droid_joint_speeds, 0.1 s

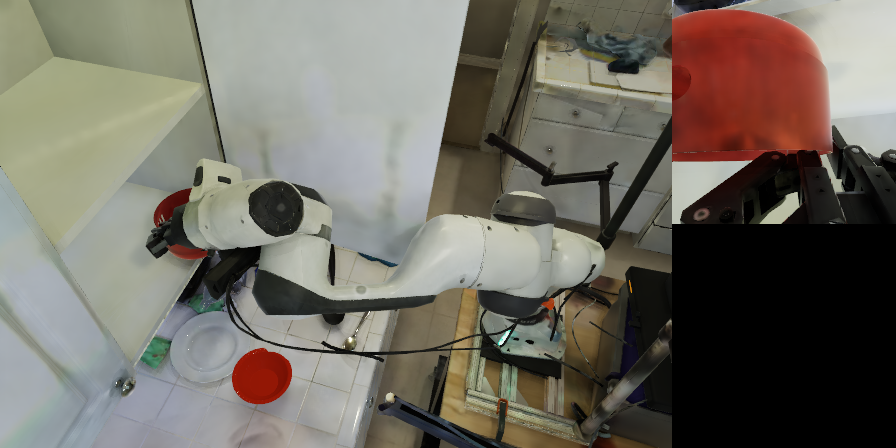R joints -94 -47 96 -65 17 122 44, 687 388 582, 77 -20 -60, 27 96 2, 9. Camera 229 827 1214, 21 -64 -74, -95 -31 0

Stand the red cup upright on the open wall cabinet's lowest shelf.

[-0.19, -0.10, 0.11, 0.10, 0.03, 0.16, -0.04, 1.00]
